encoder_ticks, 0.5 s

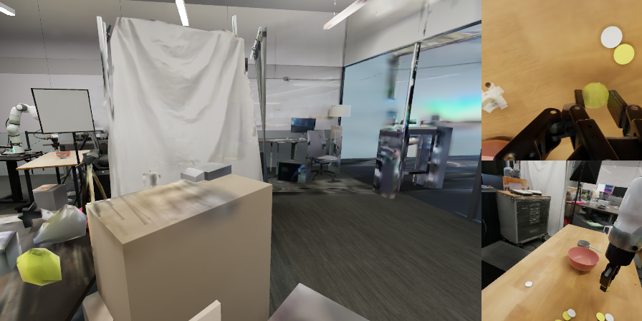R joints 30 16 -22 -141 12 156 -2, 479 62 90, 0 0 -100, -1 100 0, 27. Camera 2899 -3476 615, 7 98 -20, 100 -7 0
2394,2227,1803,446,2186,3819,2027,27

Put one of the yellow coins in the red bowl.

2381,2235,1801,468,2186,3801,2007,0
